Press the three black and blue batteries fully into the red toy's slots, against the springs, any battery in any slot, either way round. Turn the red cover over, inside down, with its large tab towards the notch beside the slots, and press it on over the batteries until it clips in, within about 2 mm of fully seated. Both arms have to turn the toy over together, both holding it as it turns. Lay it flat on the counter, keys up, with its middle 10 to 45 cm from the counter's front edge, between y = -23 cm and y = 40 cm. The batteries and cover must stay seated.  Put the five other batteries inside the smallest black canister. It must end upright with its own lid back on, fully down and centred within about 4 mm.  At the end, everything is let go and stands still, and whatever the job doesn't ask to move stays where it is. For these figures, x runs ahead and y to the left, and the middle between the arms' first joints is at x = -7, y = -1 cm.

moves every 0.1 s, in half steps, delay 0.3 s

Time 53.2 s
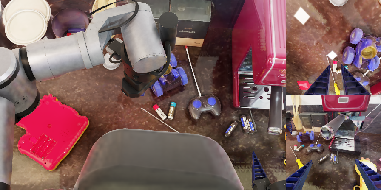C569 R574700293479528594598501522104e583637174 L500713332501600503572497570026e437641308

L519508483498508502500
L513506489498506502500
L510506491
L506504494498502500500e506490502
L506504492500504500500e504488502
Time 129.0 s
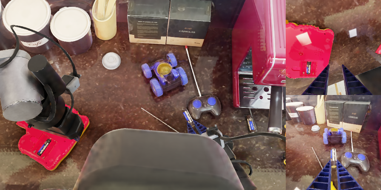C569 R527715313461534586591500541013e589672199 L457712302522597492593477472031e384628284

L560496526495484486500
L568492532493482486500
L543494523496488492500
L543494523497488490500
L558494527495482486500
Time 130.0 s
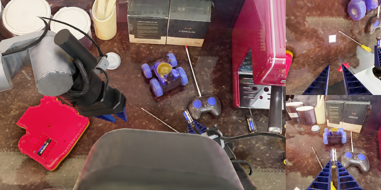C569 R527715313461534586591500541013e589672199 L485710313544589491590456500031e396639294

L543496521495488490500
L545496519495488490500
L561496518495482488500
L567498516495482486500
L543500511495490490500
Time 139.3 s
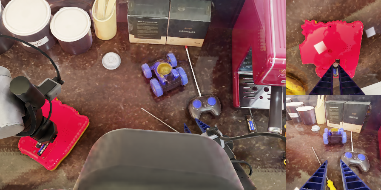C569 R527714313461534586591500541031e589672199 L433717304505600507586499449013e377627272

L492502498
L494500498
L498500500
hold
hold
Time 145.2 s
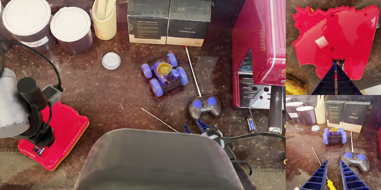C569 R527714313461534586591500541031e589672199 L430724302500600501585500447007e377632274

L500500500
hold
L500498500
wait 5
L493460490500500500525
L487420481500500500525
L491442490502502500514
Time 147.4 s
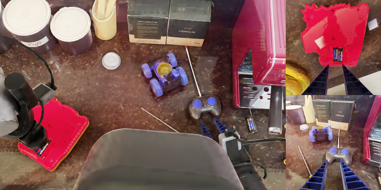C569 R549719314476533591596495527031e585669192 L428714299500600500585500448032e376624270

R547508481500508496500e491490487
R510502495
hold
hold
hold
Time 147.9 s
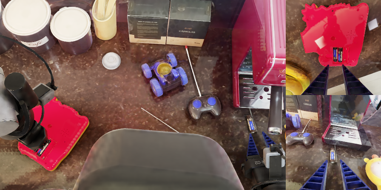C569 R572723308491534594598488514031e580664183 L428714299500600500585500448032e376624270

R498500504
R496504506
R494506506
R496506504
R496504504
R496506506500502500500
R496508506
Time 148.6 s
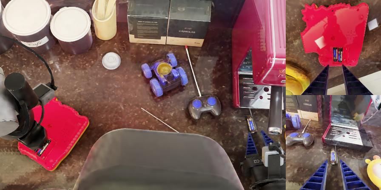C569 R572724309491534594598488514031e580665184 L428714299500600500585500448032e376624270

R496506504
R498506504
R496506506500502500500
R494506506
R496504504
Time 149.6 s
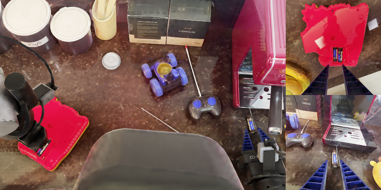C569 R570726312493534594599488512031e578669186 L428714299500600500585500447032e376624270

R498506500
R498508500
R498508500
R498508500
R498508500
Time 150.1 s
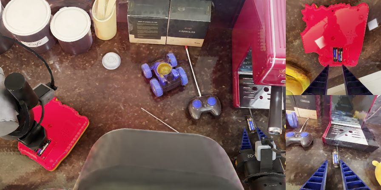C569 R570727312494534594599487511031e577670186 L428714299500600500585500447032e376624270

R494504500
R490502501
R488500499
R490500499
R492500498
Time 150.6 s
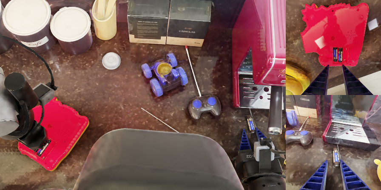C569 R569729312494534594599487511031e576671187 L428714299500600500585500447032e376624270

R490502499
R488500499
R492500498
R500500500
R506502500
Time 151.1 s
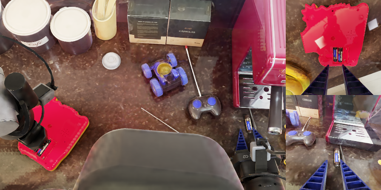C569 R567729312494534594599487511031e575672186 L428714299500600500585500447032e376624270

R508502500
R506500500
R502500500
hold
hold
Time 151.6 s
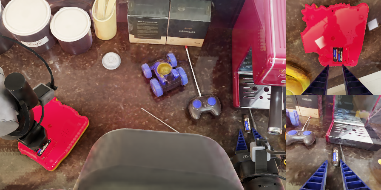C569 R568729312494534594599487511031e575672186 L428714299500600500585500447032e376624270

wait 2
R498502504
R496504506502500502500
R496508504
R498510500
R498510500
R500512498
R500500500
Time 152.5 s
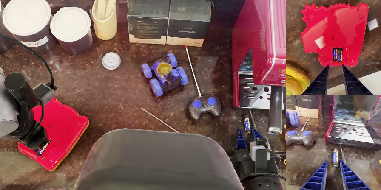C569 R567729313493533594599488511031e575673187 L428714299500600500585500447032e376624270

R500500500500500500500
hold
hold
hold
hold
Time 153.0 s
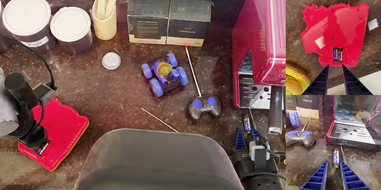C569 R567730313493532594599488511031e574673187 L428714299500600500585500447032e376624270

R500500500500500500469
R500500500500500500469
R500500500500500500482
R500500500500500500487
R500500500500500500487
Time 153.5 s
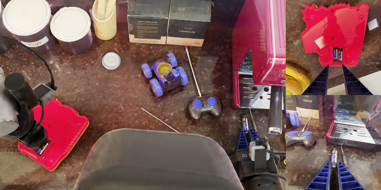C569 R567730313493532594599488511014e574673187 L428714299500600500585500447032e376624270

R500500500500500500487
R501478488
R503456478
R501466486
R500488496
hold
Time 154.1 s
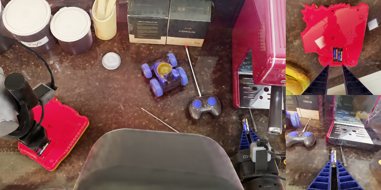C569 R568726311493533594599488511013e575671186 L428714299500600500585500447032e376624270

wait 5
R475492510500496502490e508504508
R411478527500482508490e526512527
R340460534499468514490e543520548
R309452519495460516490e552520561
R323454496495460512490e547516557
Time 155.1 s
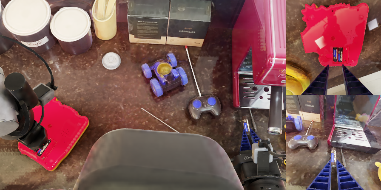C569 R561723312488533594598490516013e578670187 L428714299500600500585500447032e376624270

R385468485496472506490e530508540
R451486491498488502490e513502517
R488498499
hold
hold
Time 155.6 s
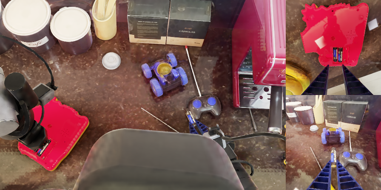C569 R527714313462534586591500541013e587673197 L428714299500600500585500447032e376624271

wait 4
L529498508498492494500
L559496517495484488500
L570496524493480486500
L541498516496488492500
L541496518495488490500
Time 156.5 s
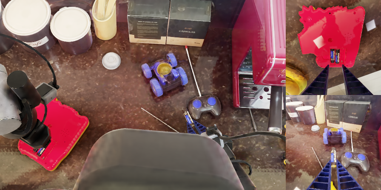C569 R527714313462534586591500541013e587673197 L434714300505600498588495452032e377627273

L557494519493482486500
L570494524495480484500
L543496517497488490500
L543496517495488490500e519528519
L559496521493484488500e526536525
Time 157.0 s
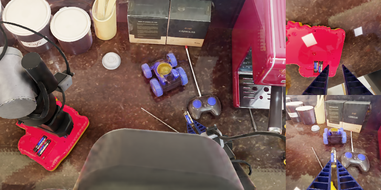C569 R527714313462534586591500541013e587673197 L449713304516598494592483466032e382634281

L569496520491482487500
L541496516495488490500
L543496517495488490500
L559496519493482488500
L571496522493480484500
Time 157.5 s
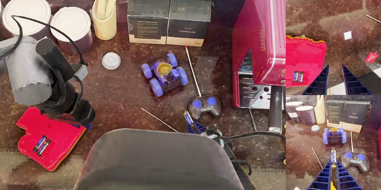C569 R527714313462534586591500541013e587673197 L462712308526596491593472477032e388641287

L543498515495488490500
L543496515495488490500
L559494521493482486500
L570494524493480484500
L541496518495488490500e523526509
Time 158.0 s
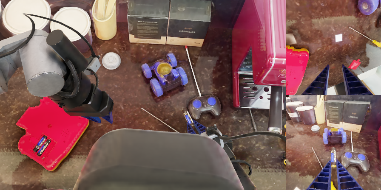C569 R527714313462534586591500541013e587673197 L476711312537592491592462492032e393645291

L543496517495488490500e523526509
L557498519493482488500
L569498522493482486500
L541498516495488490500
L543500511495488490500
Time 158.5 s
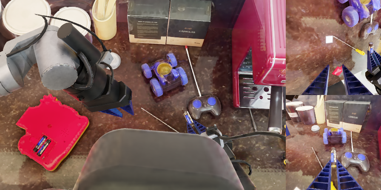C569 R527714313462534586591500541013e587673197 L491709316549587492587452507032e400651293

L559502513493484488500
L567502510491484487500
L541502508494488492500
L532504504496490494500
L534504502498490494500
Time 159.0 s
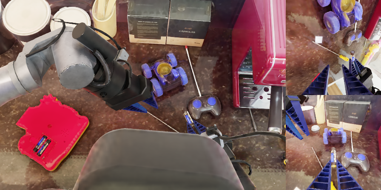C569 R527714313462534586591500541013e587673197 L506709320559581494580443521032e406656296

L534506498498492494500e520524497
L526506496496494496500e516524495
L522502497496496496500
L514504503498496496500
L512504501
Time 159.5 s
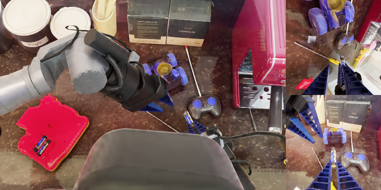C569 R527714313462534586591500541013e587673197 L515709320563578496575440528032e411660296

L510504501498496498500
L510504501
L508504502498496498500
L508504500
L508504500500496500500
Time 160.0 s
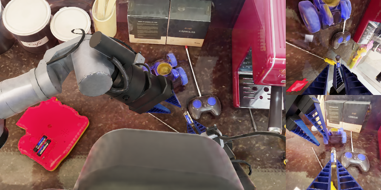C569 R527714313462534586591500541013e587673197 L518709320565576497573439530032e413662296

L504504500
hold
hold
hold
L510508497
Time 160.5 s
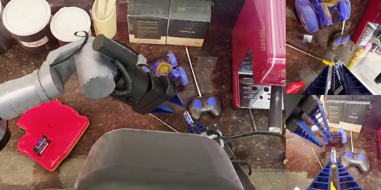C569 R527714313462534586591500541013e587673197 L519709320565576498572438532032e415663296

L518514497
L518516497
L510510501
L508508502498500500500
L508508502
L508510502
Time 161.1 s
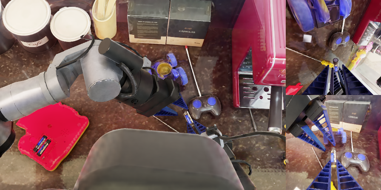C569 R527714313462534586591500541013e587673197 L523712319565576498572438532032e417664296

L506508502
L506508502
L506508502
L504506502
L500504504500500500468
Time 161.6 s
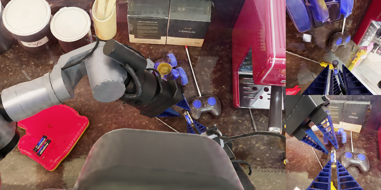C569 R527714313462534586591500541013e587673197 L525714319566575497572439532032e418665296

L500502504500500500468
L500502502500500500482
L500500502500500500487
L500500502500500500487
L500500502500500500488
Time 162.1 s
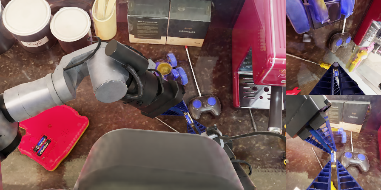C569 R527714313462534586591500541013e587673197 L525715319566576497572439532013e419665296

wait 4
R500500498500500500540
R500500498500500500540
R500500500500500500540
R500500500500500500533
R500500500500500500520
R500500500500500500508
hold
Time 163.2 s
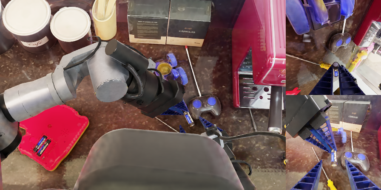C569 R527715313462535586591500541066e587673197 L525715319565576497572439532013e419665296

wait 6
L487474519
L476450539
L452464529508506508490
L436492496511516513490
L437504480509518515490
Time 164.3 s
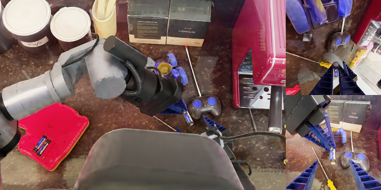C569 R527715313462535586591500541074e587673197 L523710322566575496572439532013e417663297

L439506480509518515490
L434506476511520515490
L432506476509518515490
L432508474509518515490e467492486
L430510474509518515490e467494484
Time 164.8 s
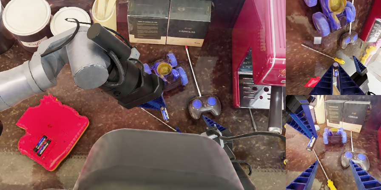C569 R527715313462535586591500541074e587673197 L506709320555584495583446514013e410657297

L432506476509518515490
L432506476509518515490
L432508474511520515490
L432510474509520515490
L430508474509518515490
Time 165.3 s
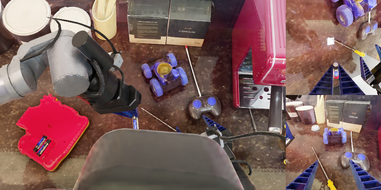C569 R527715313462535586591500541074e587673197 L489711314542591495591458495013e401653294

L430508474509518515490
L432508474509518515490
L430508474509518517490
L428510474509520517490e468490472
L432508474509520515490e468492470
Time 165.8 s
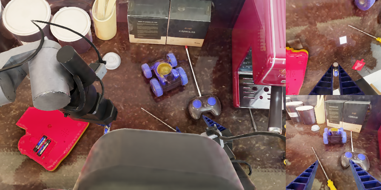C569 R527715313462535586591500541074e587673197 L471712308528596497593472476013e392647289

L432506474509518515490
L430508476511518515490
L437508478509516513490
L463506482504510508490
L471506490502506506490
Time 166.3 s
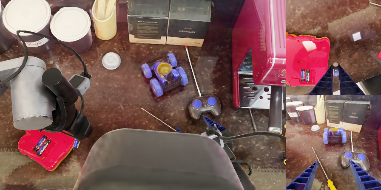C569 R527715313462535586591500541074e587673197 L453714302514599503590489458013e385643282

L468510494502506506490
L466510496502506506490
L472508496502506504490
L478508495502504504490
L482506495
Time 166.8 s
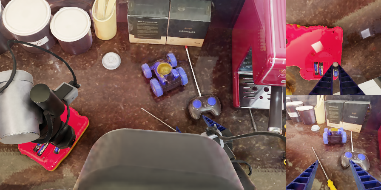C569 R527715313462535586591500541074e587673197 L444716300508600506587496452013e380638277

L486504495500502502490
L486504497
L490504499500502502490
L490504499500502502490
L488504497500502502490
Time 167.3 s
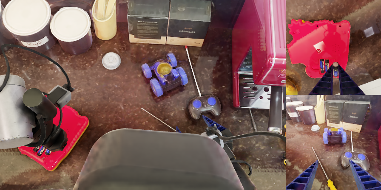C569 R527715313462535586591500541074e587673197 L440717300506600507586498449013e378636274

L488504497500502502490
L494502498
hold
hold
hold
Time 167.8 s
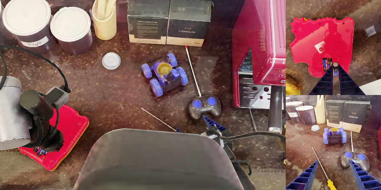C569 R527715313462535586591500541074e587673197 L437717300505600508585500448013e377635272

L500506498
L500510498
L500512498
L500508500
L500508502
L500512502
L500512500
